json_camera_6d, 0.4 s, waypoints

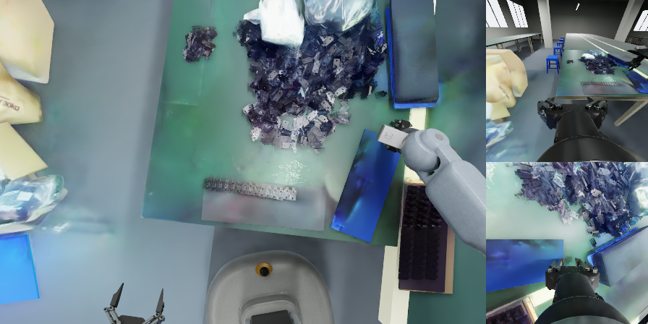R 452 -99 1067, 12 -25 96, 33 -90 -27, 36. L -259 320 889, 12 -79 61, 99 12 -4, 103. Camera 1080, 0 -6 -100
{"right": {"position": [0.452, -0.099, 1.067], "rotation": [-0.937, -0.347, 0.027, 0.327, -0.904, -0.274], "gripper": 0.036}, "left": {"position": [-0.259, 0.320, 0.889], "rotation": [0.041, -0.607, -0.793, 0.992, 0.121, -0.042], "gripper": 0.103}}

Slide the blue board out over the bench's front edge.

{"right": {"position": [0.438, -0.064, 1.070], "rotation": [-0.941, -0.337, 0.026, 0.320, -0.912, -0.258], "gripper": 0.036}, "left": {"position": [-0.259, 0.320, 0.889], "rotation": [0.041, -0.607, -0.793, 0.992, 0.121, -0.042], "gripper": 0.103}}
